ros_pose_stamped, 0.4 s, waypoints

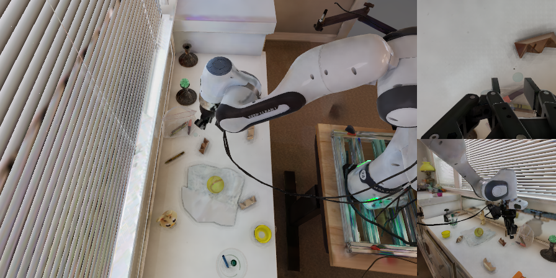R 635 -154 89, 12 -4 -99, 54 84 3, 36. Camera 580 365 989, 4 -45 -89, -100 -9 0
pose: {position: {x: 0.6350, y: -0.1537, z: 0.0890}, orientation: {x: 0.281, y: 0.958, z: -0.001, w: 0.062}}
gripper: {position: 0.0358}

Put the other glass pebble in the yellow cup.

pose: {position: {x: 0.6643, y: -0.1451, z: 0.0650}, orientation: {x: 0.330, y: 0.943, z: -0.014, w: 0.041}}
gripper: {position: 0.0360}
